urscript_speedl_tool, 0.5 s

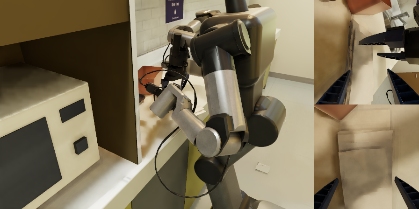R 84 503 1083, -10 98 14, 82 0 58, 102. L 70 478 982, 12 38 92, 38 -87 31, 65. Camera 554, 0 47 88, 100 0 0

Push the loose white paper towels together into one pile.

speedl(in_tool([0.001, 0.001, 0.002, 0.00, 0.00, 0.00]), a=5) # right
rq_move(1) # right
speedl(in_tool([-0.001, -0.001, 0.001, -0.01, -0.01, 0.00]), a=5) # left
rq_move(90) # left
